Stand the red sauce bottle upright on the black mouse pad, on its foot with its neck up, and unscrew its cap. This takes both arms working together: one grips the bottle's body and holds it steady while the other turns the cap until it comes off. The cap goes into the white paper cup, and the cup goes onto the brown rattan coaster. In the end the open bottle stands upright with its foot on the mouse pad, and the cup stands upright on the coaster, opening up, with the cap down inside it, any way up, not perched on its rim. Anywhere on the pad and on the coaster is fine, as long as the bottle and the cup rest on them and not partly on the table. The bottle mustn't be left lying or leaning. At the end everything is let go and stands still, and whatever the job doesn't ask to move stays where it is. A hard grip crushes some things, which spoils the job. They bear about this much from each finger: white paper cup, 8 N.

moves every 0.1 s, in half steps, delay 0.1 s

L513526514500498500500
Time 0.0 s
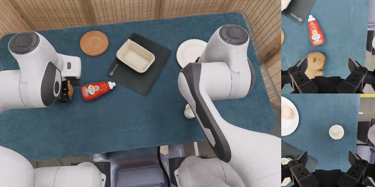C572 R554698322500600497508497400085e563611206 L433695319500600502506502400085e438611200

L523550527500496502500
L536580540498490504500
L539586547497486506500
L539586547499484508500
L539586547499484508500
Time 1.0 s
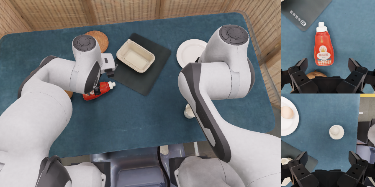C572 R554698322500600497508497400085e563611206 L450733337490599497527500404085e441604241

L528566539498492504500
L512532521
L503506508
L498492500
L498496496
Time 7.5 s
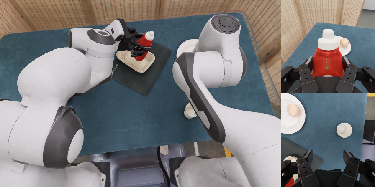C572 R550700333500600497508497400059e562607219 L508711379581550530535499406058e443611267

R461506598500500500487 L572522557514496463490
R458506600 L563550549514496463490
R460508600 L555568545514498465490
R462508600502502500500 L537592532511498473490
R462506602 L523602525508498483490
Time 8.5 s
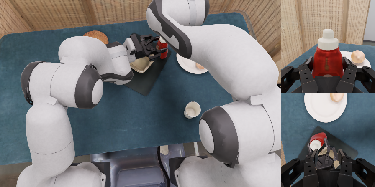C572 R530707384499600499508499400041e556609271 L528740393592512536537500407058e447638301

R480542554 L502510502
R493524525 L500504502
R499506510 L498506500
R500492498 L498506500
R502494498 L498506500
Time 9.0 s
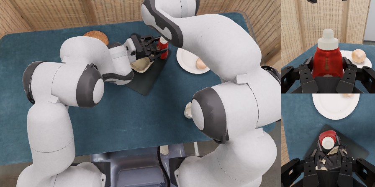C572 R527713393500600499508499400041e554614282 L528741393592511536537500407058e447640302

L500506500
L500504500
hold
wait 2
R502526500
R504550502
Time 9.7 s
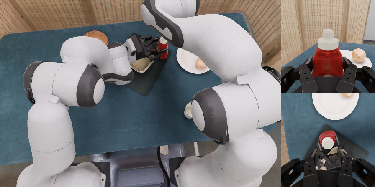C572 R527713392500600499508499400041e554614282 L528742393592512536537500407058e447640302

R504566502
R504560502
R502530500
R500512498
R500500500502500500460
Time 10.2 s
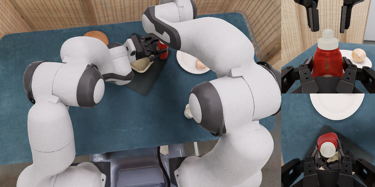C572 R528726393500600499508499400041e554617286 L528742393592512536537500407058e447640302

R500498500500500500460
R500500498500500500461
R500498498500500500470
R500498498500500500479
R500500498500500500482
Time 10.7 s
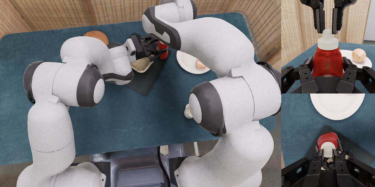C572 R528726393500600500508500400018e554617285 L528742393592512537537500407058e447640302

R500500498500500500482
R500500498500500500482
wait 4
R500500500500466500490
R500500500500430500490
R500500500500408500490
R500500500500398500490
R500498500500396500490
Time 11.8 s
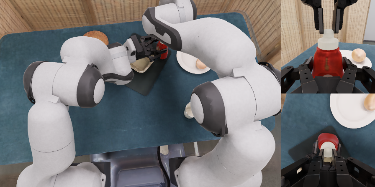C572 R528726392501600500559500419018e555617285 L528742393592512536537500407058e447640302

R500498502498396502490
R500496502498396500490
R500494502498396500490
R500494502500396500490
R502494502500396502490
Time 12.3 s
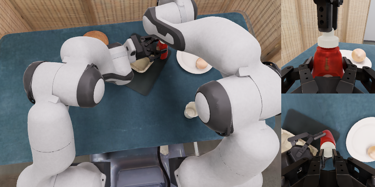C572 R528725392501600500600499505018e557617286 L528742393592512536537500407058e447640302

R502498502500400502490
R500500500500406502490
R500500500500420500490
R500498500498432500490
R500490502498464500490
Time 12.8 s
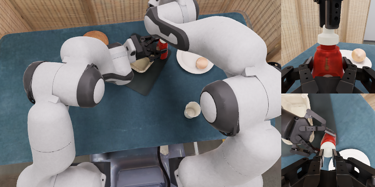C572 R528724392500600501561499579017e559616285 L528742393592512536537500407058e447640302

R500480502498492502490
R500470504
R500462502
R500474502
R500492502
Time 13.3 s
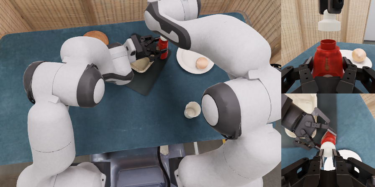C572 R528717392500600500553500585017e560615284 L528742393592512537537500407058e447640302

R500506502
R500504504
R499500506
R499500506
R500500504
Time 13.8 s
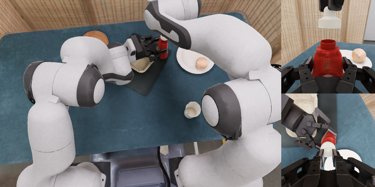C572 R528717392500600500553500585017e560615283 L528742393592512537537500407058e447640302

hold
hold
hold
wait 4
R509498473500504498490 L500500498500500500527
R520498448500506498490 L500500498500500500527
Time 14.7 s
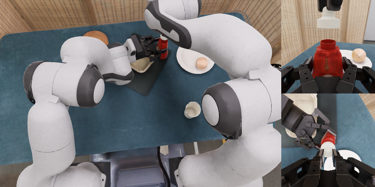C572 R528717392500600500553501585017e560615282 L528742393592512537537500407058e447640302

R534498413498518496490 L500500498500500500527
R539500402498528496490 L498502500498500500520
R540506398496534496490 L498502500498500500512
R540510400496536496490
R539516402496538496490 L477498489
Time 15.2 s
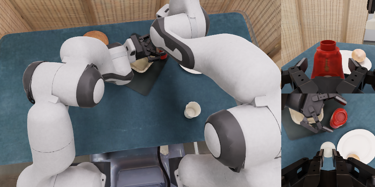C572 R537717370503600496571501570017e558607265 L528742393592512537537499407085e447639302

R539518402496538496490 L454496481
R540520400496538496490 L427484472
R540518400494538495490 L421478469
R539516402494538495490 L437468473
R539518402494538497490 L452464476
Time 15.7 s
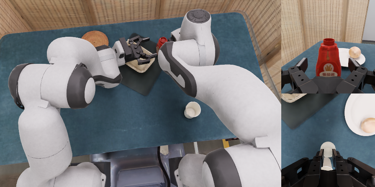C572 R548723342505599489593500538017e554604244 L512738387592512537537500407085e441634298

R539518402494536497490 L479476488
R540518400494536499490 L494494495
R535524403494536499490 L504504500
R535532407496534500490 L502502502
R526546431496520500490
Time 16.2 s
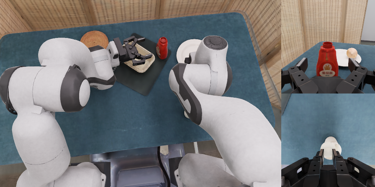C572 R557728319501598482600500508017e551605229 L510735385592512536537499407085e440630295

R519552454500508500490
R508532485
R502510496
R498494504
hold
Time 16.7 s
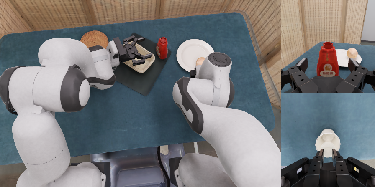C572 R560735312500598482600500501017e551606226 L510735386592512536537499407085e440630295

hold
hold
R501514494
R501530492
R501548494
R500556500
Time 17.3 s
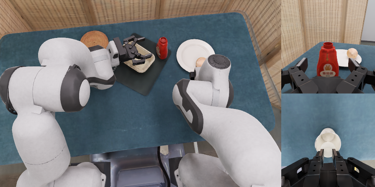C572 R560739310500598481600500501017e551605227 L510735386592512536537499407085e440630295

R500546504
R502536502
R502518502
R502510500
R502504502500500498514
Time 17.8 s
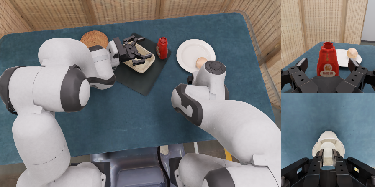C572 R560748310500598481600500501017e554604237 L510735386592512536537499407085e440630295

R502502502500500498505
R502502502500500500505
hold
hold
hold
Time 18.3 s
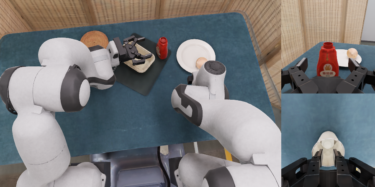C572 R560748310500598481600500501022e554604237 L510735386592512536537499407085e440630295

hold
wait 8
R500470500 L513502473500500502500
R500438500 L524504446
R502402502 L538502414499504508500
R500392504 L541500402496508514500
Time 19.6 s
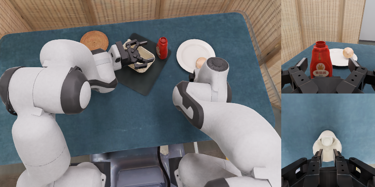C572 R561740311500598482600500501022e552605231 L513736378593513535535499406085e441628293

R503394508 L542498398494510517500
R509396513 L544502396494508517500
R509410513 L544504396496508516500
R507422511 L544504396496510516500
R504460504 L542504396496510518500
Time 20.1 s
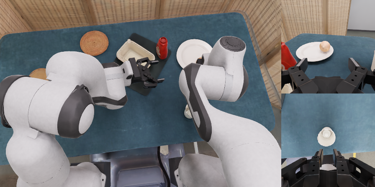C572 R562714314500598482600500501022e550609215 L526737352593527525526499403085e446618280

R502486498 L540504398496508518500
R500506496 L544502396498508518500
R500504498 L544504396498510518500
L542506398498510518500
L542506398496508518500
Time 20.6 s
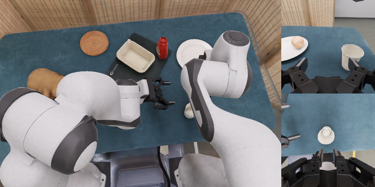C572 R562711315500598482600500501022e550609214 L538738325590542514516500401085e452612267

L540536418498506514500
L539562438501504510500
L527582477
L520578500
L509536509
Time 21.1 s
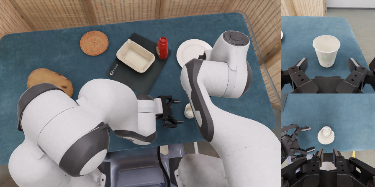C572 R562711315500598481600500501022e550609214 L547751309586550509511499401085e458614269

L502510500
L498492496
L496496498
L496502498
hold
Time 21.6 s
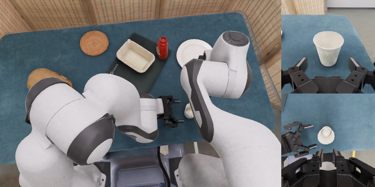C572 R562711315500598482600500501022e550609214 L548754309586550510511500401085e460617274

hold
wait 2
L516508502
L534518502
L554530506
L559538509
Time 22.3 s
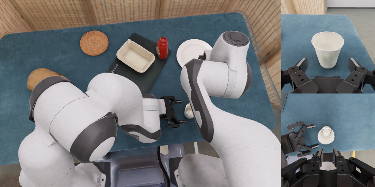C572 R562711315500598482600500501022e550609214 L552756309586550510512500401085e462619275

L549532510
L539526509
L522514504
L511508505
L502504502500500502477
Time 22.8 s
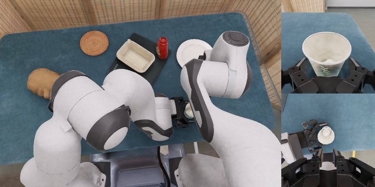C572 R562711315500598482600500501022e550609214 L562762310586550510512500401085e468626281

L500504502500500500477
L502502502500500500480
L502502502498500500489
hold
hold
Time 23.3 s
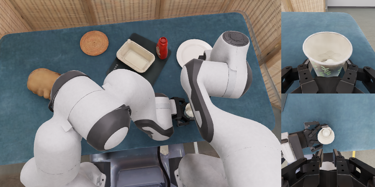C572 R562711315500598482600500501022e550609214 L562762311586550510512500401061e469626281

hold
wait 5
L500486500
L500472500
L498454498
L496448496
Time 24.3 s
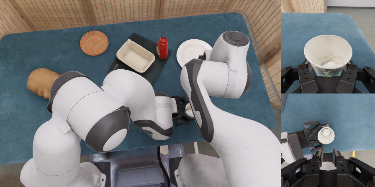C572 R562711315500598482600500501022e550609214 L563759311586550510512499401061e468625280

L496442496
L496438500
L496462498
L496488496
L498508496
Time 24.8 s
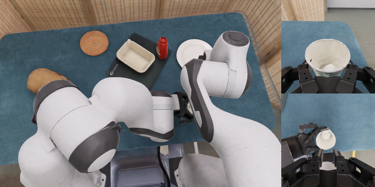C572 R562711315500598482600500501022e550609214 L562747311586551510512499401061e464617271

L500502502
L500496504
hold
L498500496
hold
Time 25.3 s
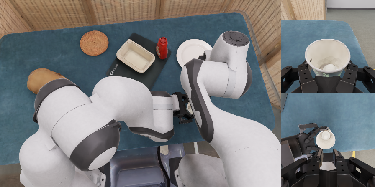C572 R562711315500598482600500501022e550609214 L562747311586550509511499401061e464617271

hold
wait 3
L493478505
L487456511
L465434526
L448432536500498502500
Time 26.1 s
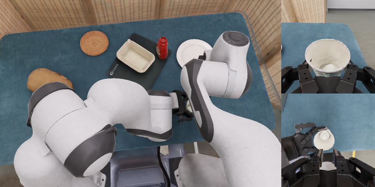C572 R562711315500598482600500501022e550609214 L560741313586550510512500401061e461615268

L425460556500494500500
L416486565500492500500
L412504568498490500500
L413500571498490500500
L418496567500490500500
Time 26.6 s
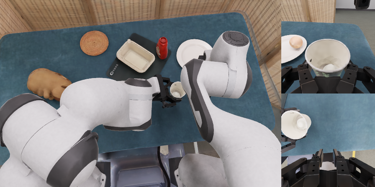C572 R562711315500598482600500501022e550609214 L540734329585550517520500402061e452610262

L416500567500490500500
L414502569498490500500
L414500569498492500500
L415502571500492500500
L417502573500490500500
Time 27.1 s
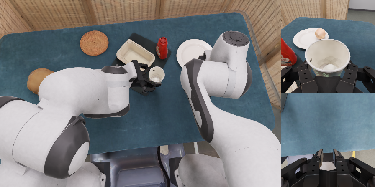C572 R562711315500598482600500501022e550609214 L517734347583550525529500404061e446610264

L417504571498490500500
L415502571498490500500
L415502573500490500500
L415504573500490500500
L417502573498490500500
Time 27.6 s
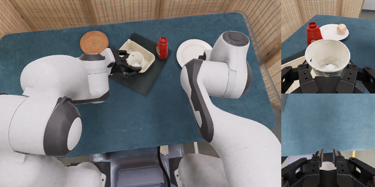C572 R562711315500598482600500501022e550609214 L494734366579550534539500408061e441612270

L415502573498490500500
L415502573500490500500
L415504573500490500500
L415504573498492500500
L415504575498492500500
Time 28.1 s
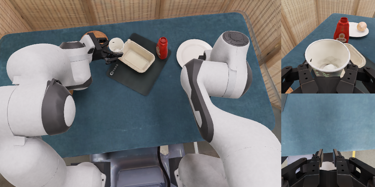C572 R562711315500598482600500501022e550609214 L471734384576550542549500413061e435616278

L413504575498490500500
L415504573500490500500
L415504573500490502500
L415506573498492500500
L428542562498494500500
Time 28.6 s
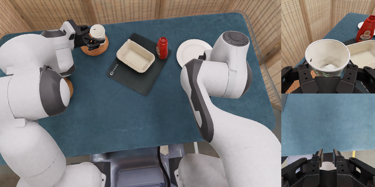C572 R562711315500598482600500501022e550609214 L446734404571550550558500419061e428625289

L444574550498496500500
L473594527
L492584517
L499558508
L495546506
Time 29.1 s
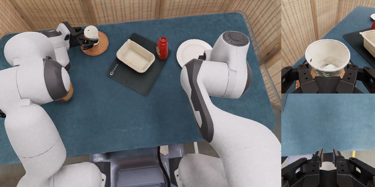C572 R562711315500598482600500501022e550609214 L439752411570550551559499419061e424637299

L493534505
L497534506
L499522506502500502524
L500510504502500500524
L498500504500500500521
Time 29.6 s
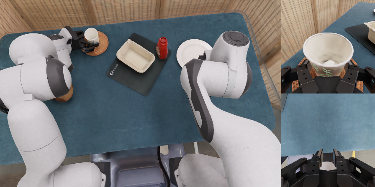C572 R562711315500598482600500501022e550609214 L438759411570550551559500419069e423642303

L498500502498500500512
hold
hold
hold
hold
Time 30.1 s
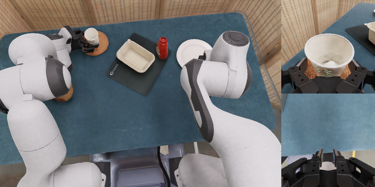C572 R562711315500598482600500501022e550609214 L438759411570550551559499420085e422641302

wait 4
L478482483
L456464465
L443432453
L449416454
L473416471
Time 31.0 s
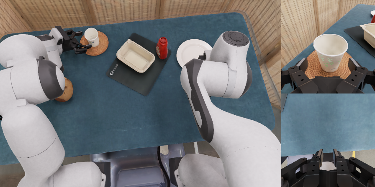C572 R562711315500598482600500501022e550609214 L429750406570550551560499420085e420636298

L488420481
L497456490
L499488494
L502510496
L502504498
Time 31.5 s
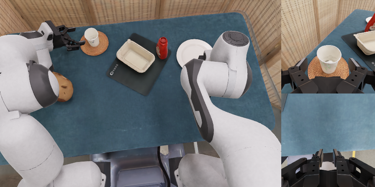C572 R562711315500598482600500501022e550609214 L426738402570550551559499420085e421627290

L500494502
L500496500
hold
hold
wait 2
R500500500500500500540
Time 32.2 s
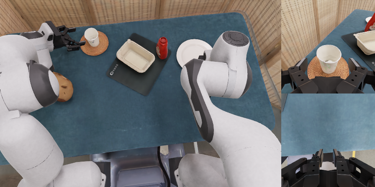C572 R562711315500598482600500501022e550609214 L426738403570550551559499420085e421627291

R500500500500500500540
R500500500500500500540
R500500500500500500540
R500500500500500500540
R500500500500500500534
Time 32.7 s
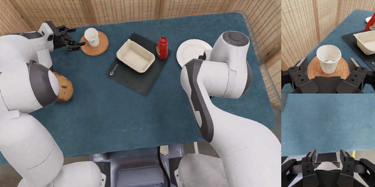C572 R562711315500598482600500501054e550609214 L426738403570550551559499420085e421627291

R500500500500500500526
R500500500500500500518
R500500500500500500510
hold
hold
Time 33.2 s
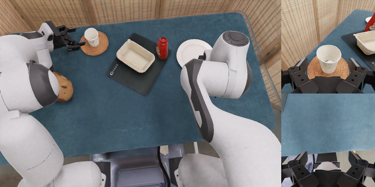C572 R562711315500598482600500501085e550609214 L426738403570550551559499420085e421627290

hold
hold
hold
hold
hold
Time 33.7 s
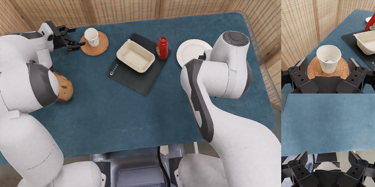C572 R562711315500598482600500501085e550609214 L426738403570550551559499420085e421627290

hold
hold
hold
hold
hold
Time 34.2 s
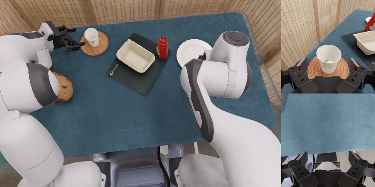C572 R562711315500598482600500501085e550609214 L426738403570550551559499420085e421627290

hold
hold
hold
hold
hold
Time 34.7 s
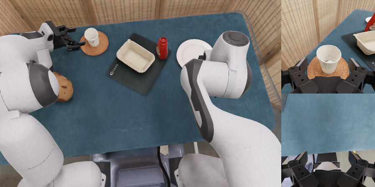C572 R562711315500598482600500501085e550609214 L426738403570550551559499420085e421627290

done
